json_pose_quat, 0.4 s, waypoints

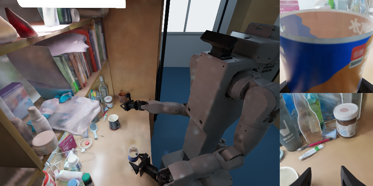R 526 -426 182, 60 -71 -37, -79 -58 -17, 36. L 558 40 115, 58 -81 -8, -81 -58 0, 63. Base. Camera 668 501 943, -25 -79 -56, -95 31 0
{"right": {"position": [0.526, -0.426, 0.182], "rotation": [0.189, 0.715, -0.415, 0.530], "gripper": 0.036}, "left": {"position": [0.558, 0.040, 0.115], "rotation": [0.309, 0.654, -0.338, 0.602], "gripper": 0.063}, "base": [0.000, 0.000, 0.000]}

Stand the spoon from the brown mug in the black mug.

{"right": {"position": [0.424, -0.541, 0.180], "rotation": [0.226, 0.620, -0.522, 0.541]}, "left": {"position": [0.559, 0.040, 0.115], "rotation": [0.310, 0.654, -0.337, 0.602], "gripper": 0.022}}
